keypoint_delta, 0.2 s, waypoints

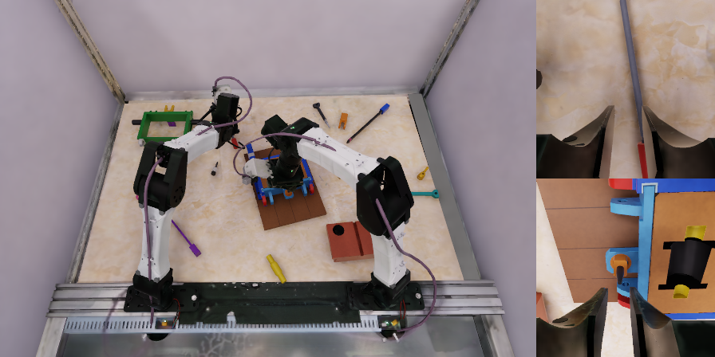R 34 848 457, -24 97 -6, -22 0 97, 20. L -175 892 725, -14 58 80, 99 2 16, 26. Camera 945, -3 87 49, 100 3 0

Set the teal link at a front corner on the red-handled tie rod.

R500500500499500504501500496 L513501513481489507483490499
